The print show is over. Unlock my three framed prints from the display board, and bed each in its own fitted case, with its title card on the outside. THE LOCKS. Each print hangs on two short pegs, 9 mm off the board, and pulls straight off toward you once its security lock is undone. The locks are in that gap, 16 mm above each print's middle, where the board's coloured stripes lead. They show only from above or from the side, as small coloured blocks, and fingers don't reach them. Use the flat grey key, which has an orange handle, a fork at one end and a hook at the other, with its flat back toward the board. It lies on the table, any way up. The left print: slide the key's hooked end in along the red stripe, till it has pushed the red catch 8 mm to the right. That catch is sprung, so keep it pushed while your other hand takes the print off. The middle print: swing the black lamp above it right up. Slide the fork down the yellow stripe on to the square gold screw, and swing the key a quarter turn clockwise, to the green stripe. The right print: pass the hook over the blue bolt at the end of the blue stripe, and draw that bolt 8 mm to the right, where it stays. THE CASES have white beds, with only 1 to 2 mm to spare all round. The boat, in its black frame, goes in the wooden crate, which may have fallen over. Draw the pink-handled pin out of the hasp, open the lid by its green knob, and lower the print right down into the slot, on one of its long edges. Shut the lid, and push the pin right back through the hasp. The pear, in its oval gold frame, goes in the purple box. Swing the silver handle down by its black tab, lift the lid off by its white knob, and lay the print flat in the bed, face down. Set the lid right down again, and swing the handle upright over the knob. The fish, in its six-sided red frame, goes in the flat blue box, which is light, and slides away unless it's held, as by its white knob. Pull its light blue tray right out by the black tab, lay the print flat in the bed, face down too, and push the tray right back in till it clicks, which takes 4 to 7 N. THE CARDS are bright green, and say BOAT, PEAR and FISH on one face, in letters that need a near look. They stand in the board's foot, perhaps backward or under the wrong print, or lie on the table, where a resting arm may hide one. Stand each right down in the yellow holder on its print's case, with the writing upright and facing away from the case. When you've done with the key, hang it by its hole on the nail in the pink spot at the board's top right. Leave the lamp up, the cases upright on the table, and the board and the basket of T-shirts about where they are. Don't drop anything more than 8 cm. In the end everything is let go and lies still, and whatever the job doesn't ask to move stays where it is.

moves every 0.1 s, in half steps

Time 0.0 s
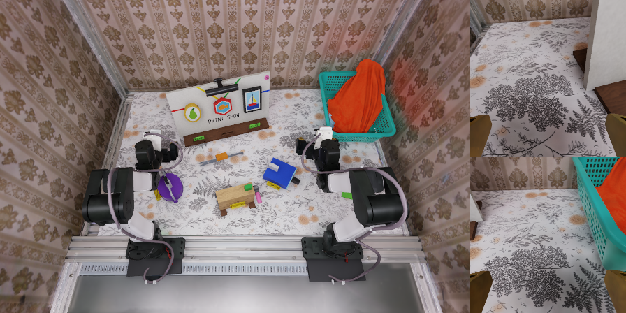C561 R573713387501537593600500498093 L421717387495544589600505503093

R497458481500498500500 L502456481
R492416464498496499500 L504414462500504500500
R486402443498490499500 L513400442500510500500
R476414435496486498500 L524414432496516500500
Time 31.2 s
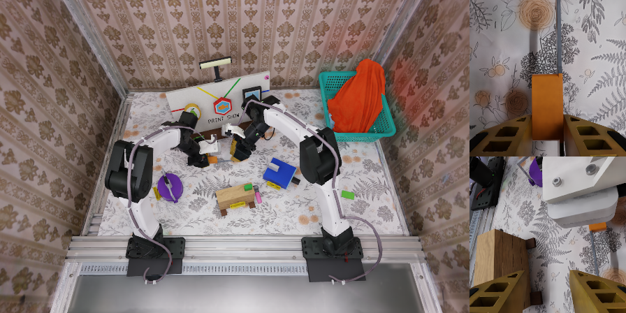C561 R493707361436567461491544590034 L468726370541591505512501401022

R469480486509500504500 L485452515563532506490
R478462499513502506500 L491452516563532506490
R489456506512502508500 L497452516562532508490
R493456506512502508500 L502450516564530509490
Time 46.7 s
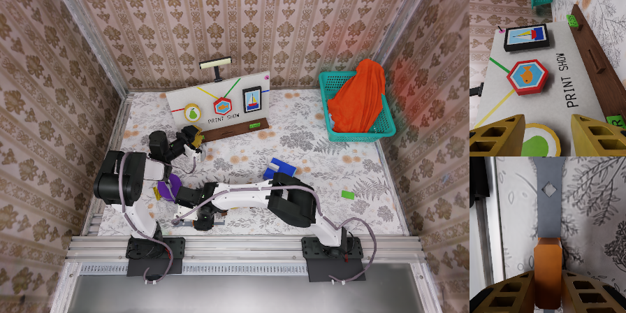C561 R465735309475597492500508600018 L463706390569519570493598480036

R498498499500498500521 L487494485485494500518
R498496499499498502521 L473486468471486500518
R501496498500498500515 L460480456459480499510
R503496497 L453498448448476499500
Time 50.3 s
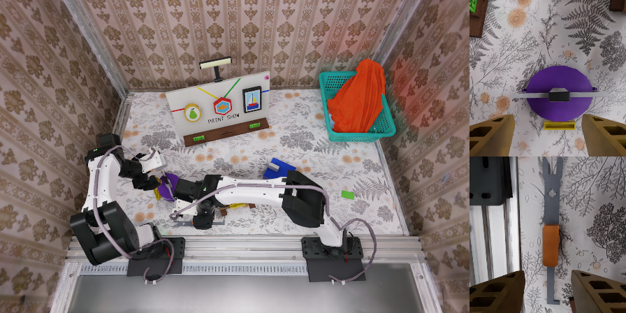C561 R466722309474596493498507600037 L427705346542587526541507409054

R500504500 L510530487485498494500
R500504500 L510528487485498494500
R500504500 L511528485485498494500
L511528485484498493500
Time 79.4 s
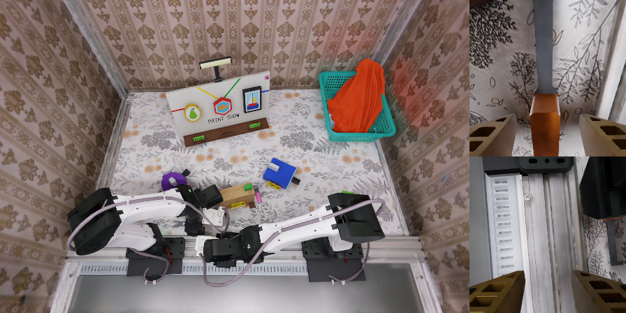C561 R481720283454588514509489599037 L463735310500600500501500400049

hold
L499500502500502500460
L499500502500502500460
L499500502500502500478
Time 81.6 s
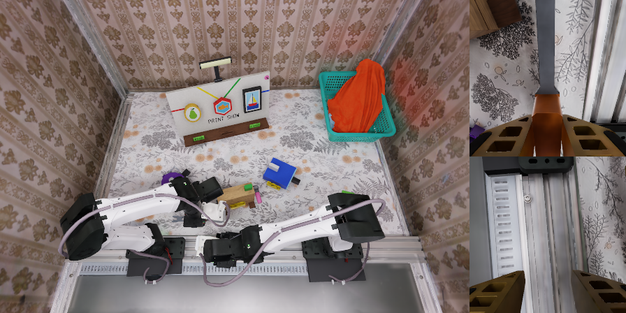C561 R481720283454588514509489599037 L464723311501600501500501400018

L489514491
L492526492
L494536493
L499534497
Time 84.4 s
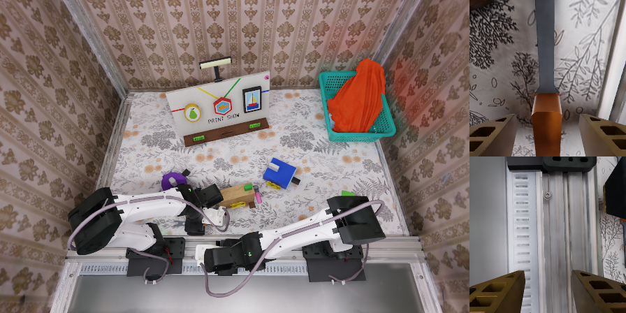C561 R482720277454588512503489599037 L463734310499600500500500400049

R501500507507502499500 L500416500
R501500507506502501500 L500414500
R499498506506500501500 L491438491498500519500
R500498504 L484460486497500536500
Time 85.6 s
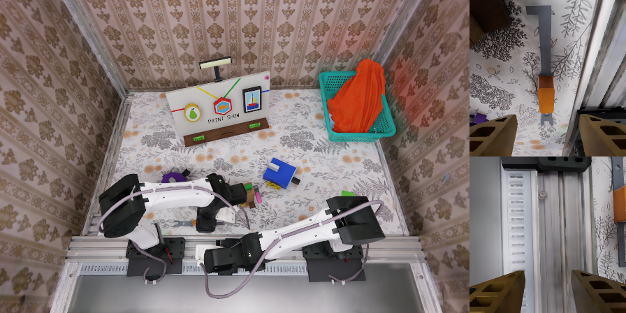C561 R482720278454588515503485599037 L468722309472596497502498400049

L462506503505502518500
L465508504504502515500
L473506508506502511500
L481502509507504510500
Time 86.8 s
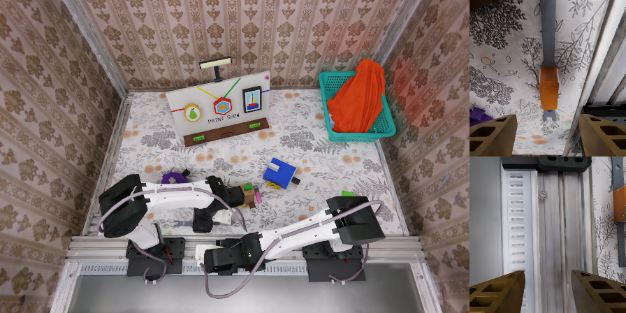C561 R482720278454588515503485599037 L465724310467594500500501400049

L493498497
L493498497
L495498496
L495498498
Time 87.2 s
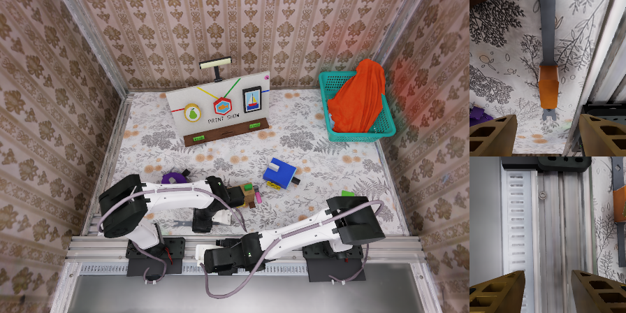C561 R482720278454588515503485599037 L464724310466594500500501400049

L497498497
hold
hold
hold
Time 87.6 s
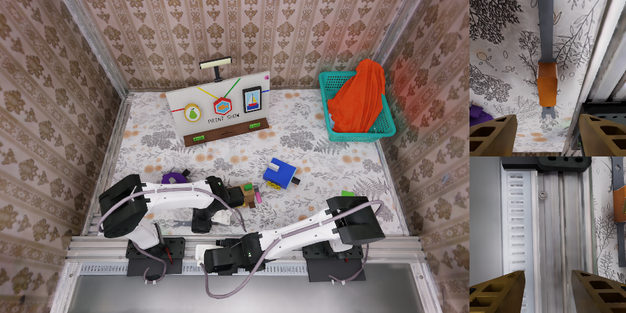C561 R482720278454588515503485599037 L463724310465594500500500400049

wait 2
L496514500
L491528500
L489538500
L500540504
L510538511504500491500
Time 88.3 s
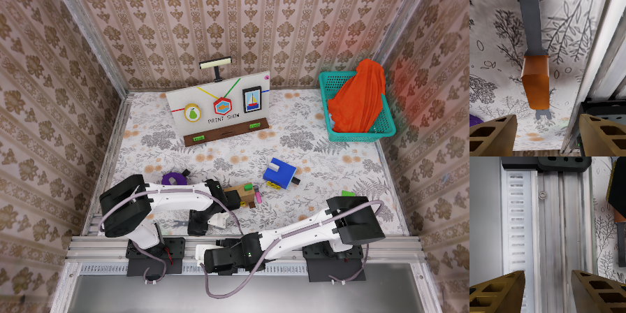C561 R482720278454588515503485599037 L459728308461592498500498400049

L517528512505500489500
L517526512505500489500
L514524513506500492500
L512528512506500492500
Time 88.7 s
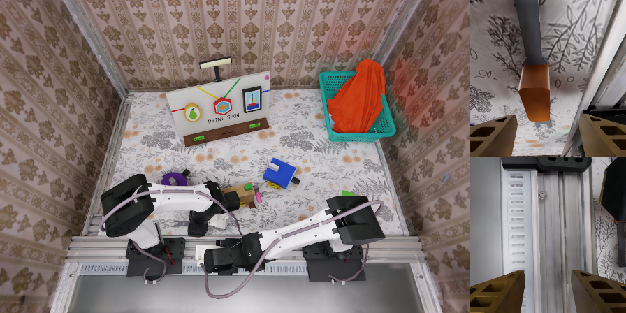C561 R482720278454588515503485599037 L459730308462593498500498400049

L510528511506500492500
L510528513506500492500
L513522515506500492500
L515516515506500492500
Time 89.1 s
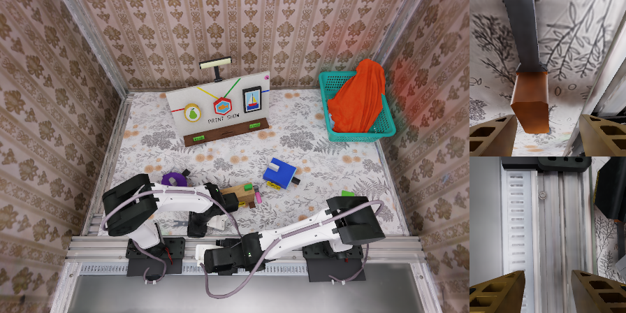C561 R482720278454588515503485599037 L458733308462593498500498400049

L516512514506500492500
L514510513506500492500
L514510513505500493500
L512510512505500493500
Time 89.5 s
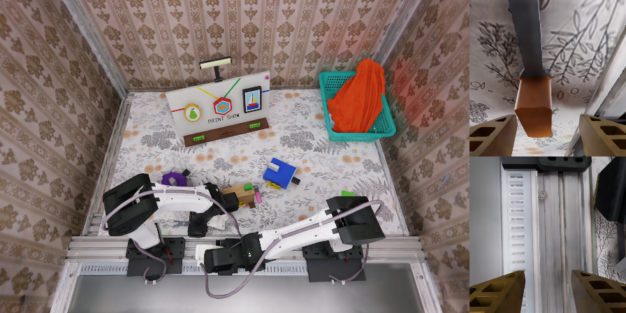C561 R482720278454588515503485599037 L459733308463593499500499400049

L512508512505502493500
L508506508
L505502504
hold
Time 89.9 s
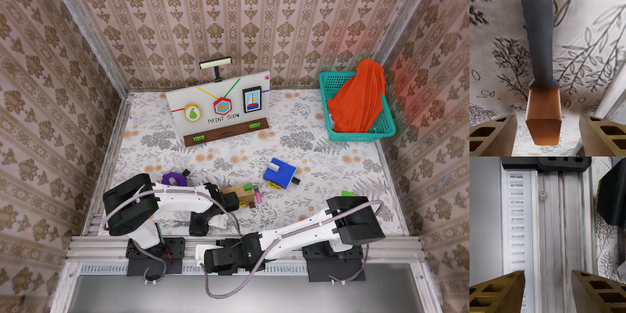C561 R482720278454588515503485599037 L460734310465594501499501400049

hold
hold
hold
L500498500498498499460
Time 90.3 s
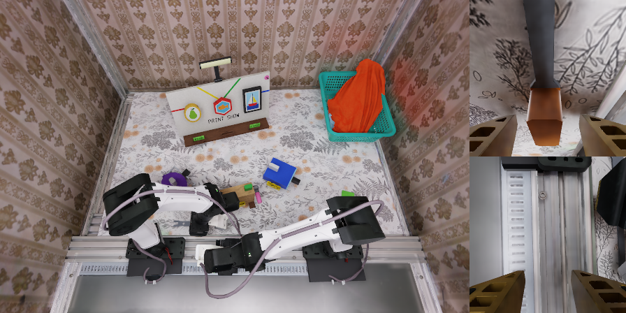C561 R482720278454588515503485599037 L460734310466594501499501400040

L500498500498500499460
L501498498500500500478
L501498498500500500493
L501498498500500500492
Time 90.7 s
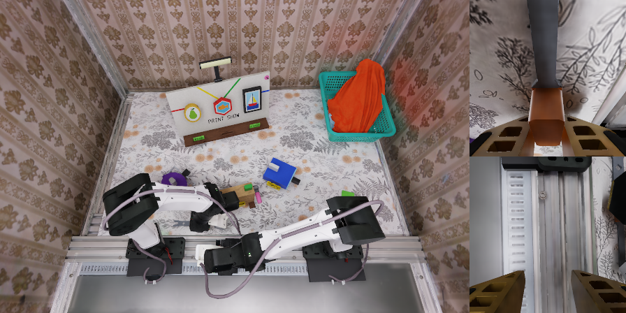C561 R482720278454588514503485599037 L460734310465594501499501400018

L501498498500500500492
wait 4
L501474498
L501450498
L498424490498498499490
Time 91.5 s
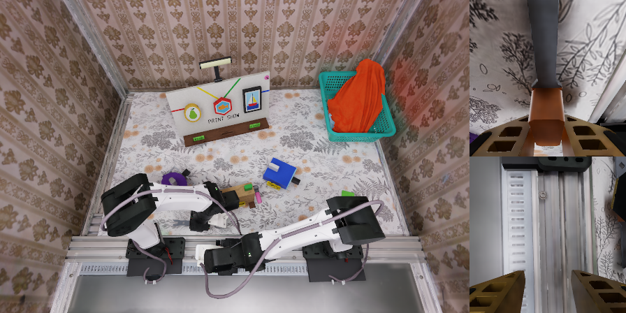C561 R482720278454588514503485599037 L460731310466594501499501400018

L495410482
L462410468494498504490
L433416455492496508490
L420444484491496509490
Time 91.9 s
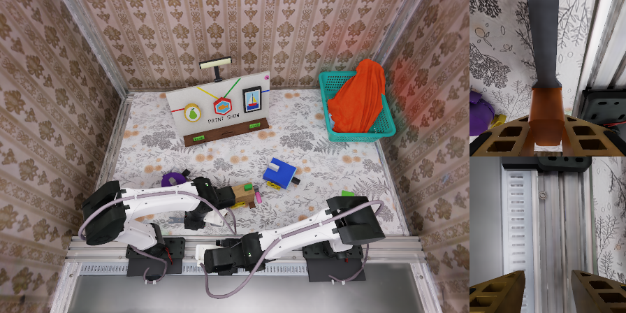C561 R482720278454588514503485599037 L458719309470595503499503400018

L420474517493496510490
L427498537492498514490
L440516552492504512490
L454522565496510509490
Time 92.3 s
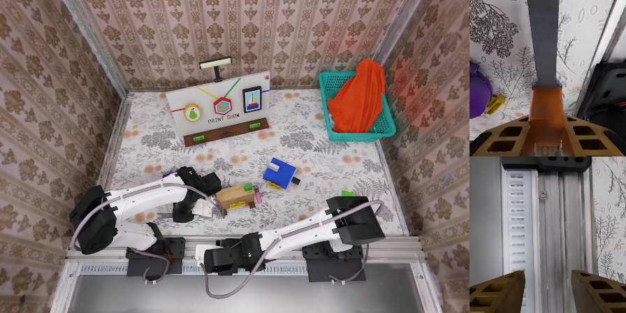C561 R482720278454588514503485599037 L448718314467594498506500400018

L467526569499512506490
L484526550501514503490
L498522530502514501490
L502520516502512501490
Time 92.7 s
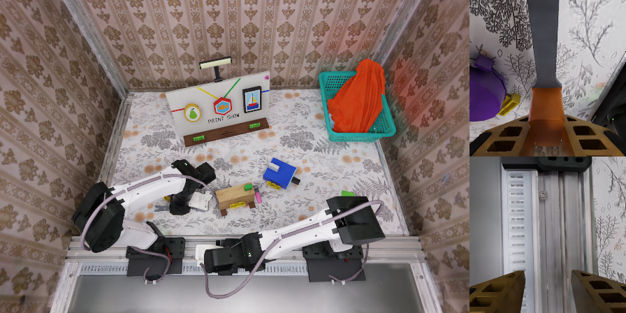C561 R482720278454588514503485599037 L445720320466594498503499400018

L501520512502506501490
L499520508
L499520506
L499518506
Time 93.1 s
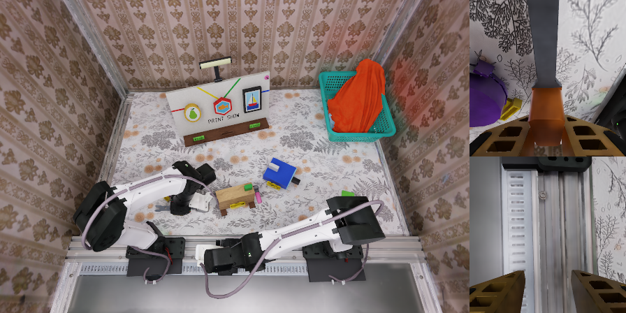C561 R482720278454588514503485599037 L445722321466594499502499400018

L499518508
L499532506
L499542506
L499540506
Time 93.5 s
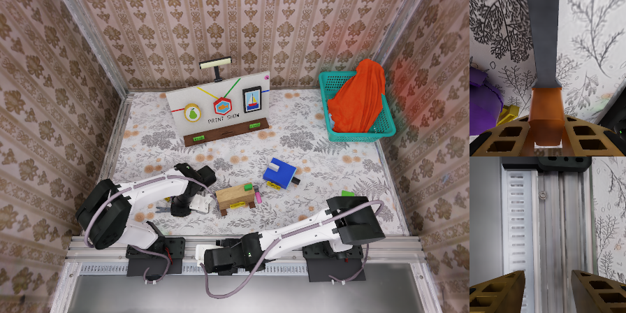C561 R482720278454588514503485599037 L444726320465594498501498400018

L502534510
L503530512
L502530510
L500530509
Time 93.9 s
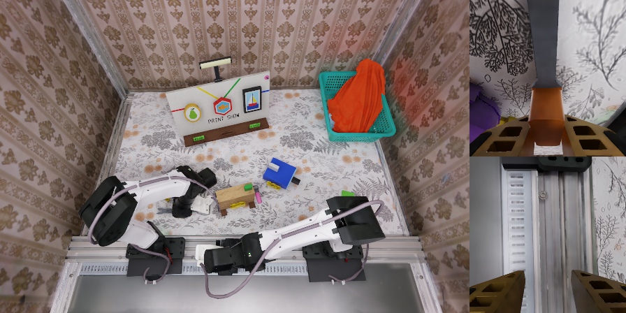C561 R482720278454588514503485599037 L445730320466594498501499400018

L500526509
L500524509
L499524508
L499522506
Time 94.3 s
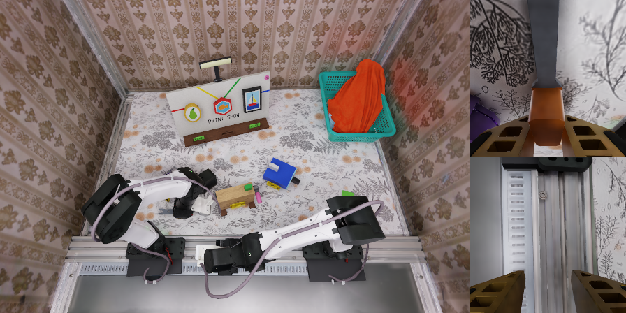C561 R482720278454588514503485599037 L445732321466594499501499400018

L498518505
L499512506
L498510505
L498508505
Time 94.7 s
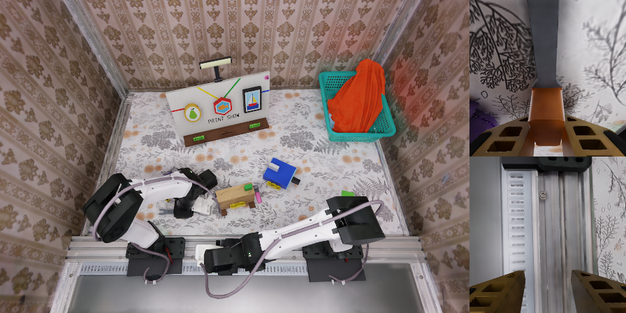C561 R482720278454588514503485599037 L445733321466594499501500400018

L496508505
L496508505
L497506503
L497504503
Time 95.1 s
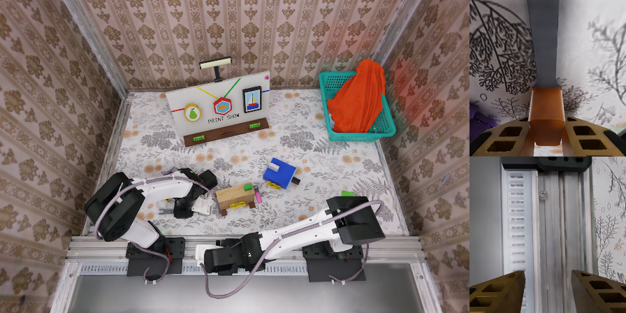C561 R482720278454588514503485599037 L445734321466594500501500400018

hold
hold
hold
hold
hold
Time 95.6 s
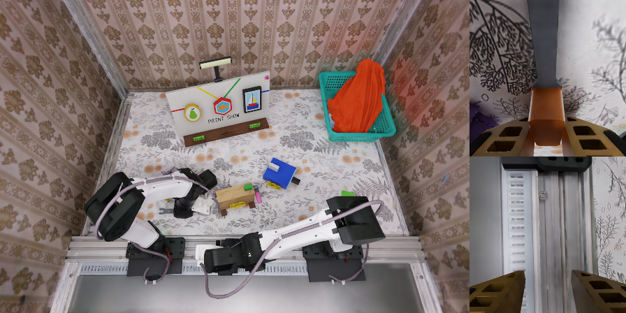C561 R482720278454588514503485599037 L445734322465594500501500400018

L501500498497500501523
L501498498497500501523
L501496498500500500517
L503494499
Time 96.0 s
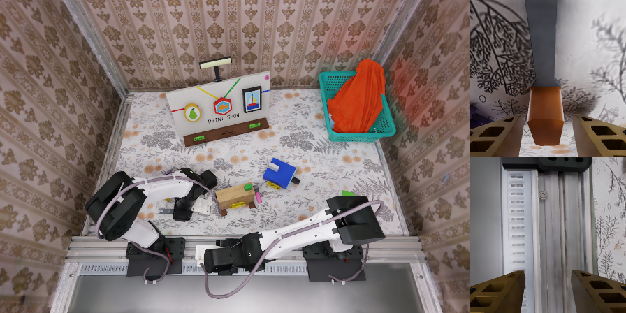C561 R482720278454588514503485599037 L445734321465594499501499400039

L513448499
L525402498499500497500
L521406498499484497500
L507432490498466499500
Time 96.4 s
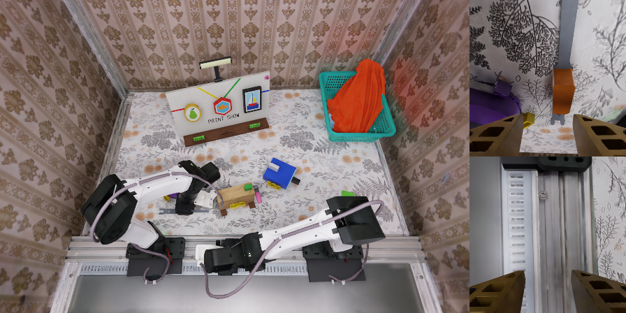C561 R482720278454588514503485599037 L449725325467595502502503400039

L486470472491450505500
L483482470489442504500
L493486477493438501500
L500486480495436498500
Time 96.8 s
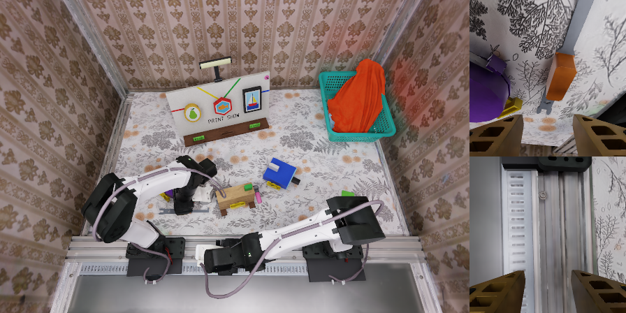C561 R482720278454588514503485599037 L446723324465594493526503403039

L504486482495436498500
L504486482495436498500
L505486483495436498500
L506486481493436497500
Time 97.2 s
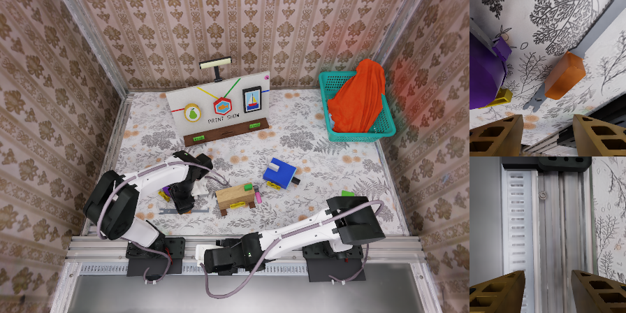C561 R482720278454588514503485599037 L445723324469594485552503415039

L506486481493436497500
L506486481493436497500
L506486481493436497500
L508486482493436497500
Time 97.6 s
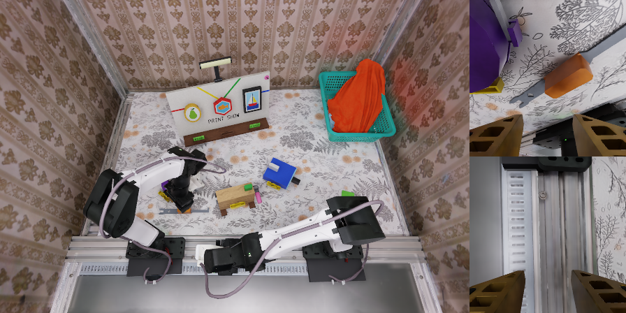C561 R482720278454588514503485599037 L443723323475594477574503433039

L510486483493436497500
L512484483493436497500
L511484485493436497500
L511484485495436498500
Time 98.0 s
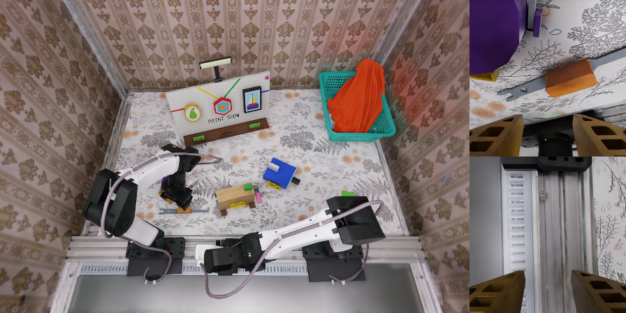C561 R482720278454588514503485599037 L443723323483594472590503456039

L511484485495436496500
L511482485493436495500
L511482485493436495500
L512482483495436496500
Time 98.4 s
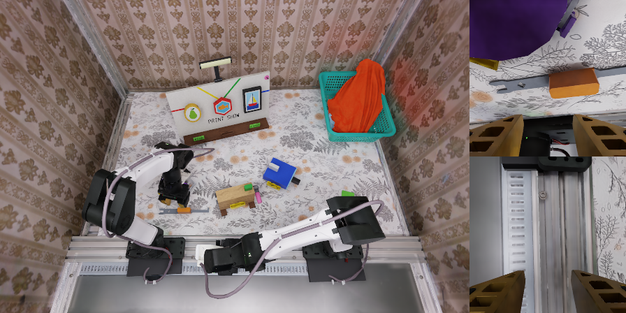C561 R482720278454588514503485599037 L442723323491594468598503483039

L512482483496436494500
L512482483496436494500
L512482483496436494500
L513484482496436494500
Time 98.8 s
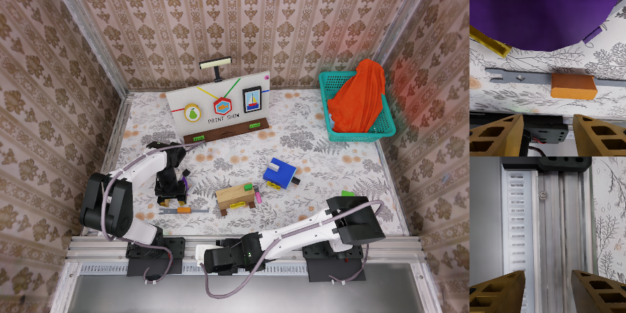C561 R482720278454588514503485599037 L441722323500594467599503511039

L514484482496436494500
L513486486496436494500
L514486489499436493500
L515486491499436493500
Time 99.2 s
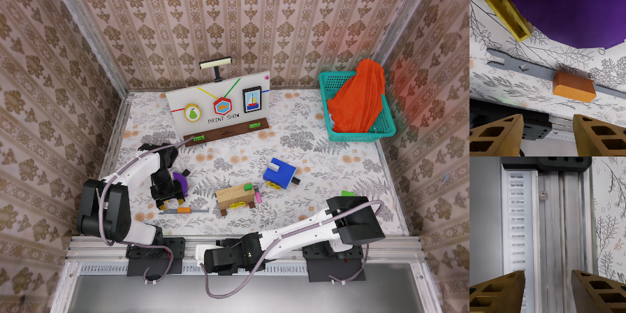C561 R482720278454588514503485599037 L440722322509594468592504539039

L516486494501436494500
L516486498501436492500
L515488500501434492500
L516490503503434493500
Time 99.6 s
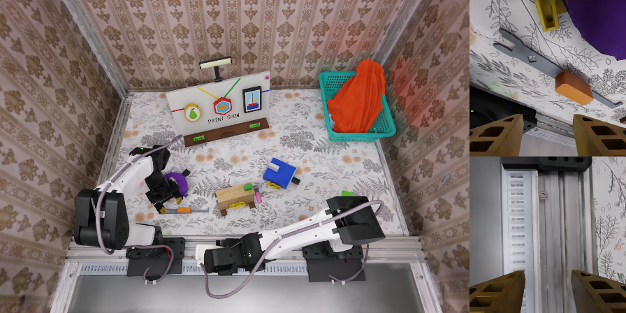C561 R482720278454588514503485599037 L439721321517594472577505563039

L517490505503436493500
L518490508506436492500
L516490509506436492500
L516490509506436492500
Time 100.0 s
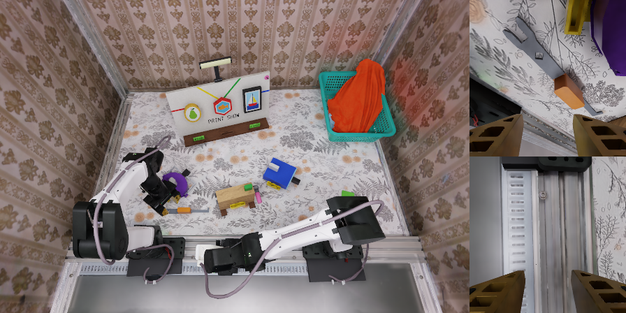C561 R482720278454588514503485599037 L439721320524595479556504583039

L515488511504436491500
L515488511504436491500
L513490510504436491500
L513490510504436491500
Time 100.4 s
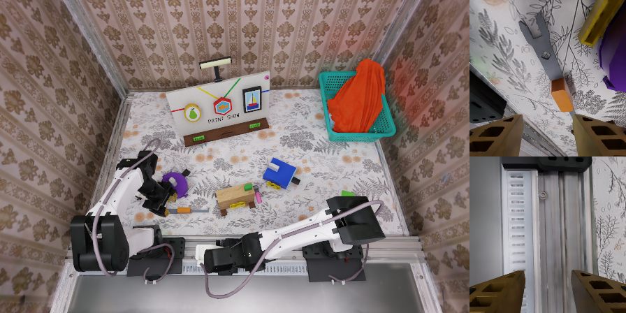C561 R482720278454588514503485599037 L438720320528595487531504595039

L512488512504436491500
L514488513506436492500
L518496513506452492500
L521504512504468491500
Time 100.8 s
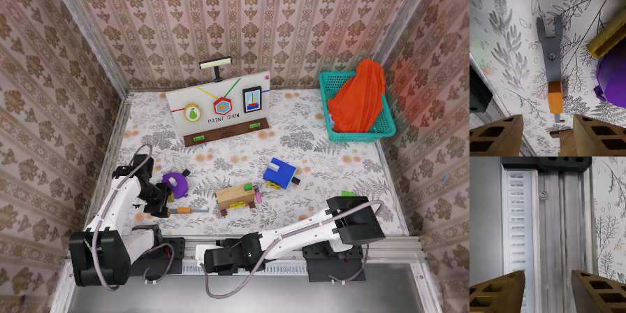C561 R482720278454588514503485599037 L438721320529596496506503600039

L523508512504482491500
L523510512505490489500
L525510513505494489500
L526510511505496489500
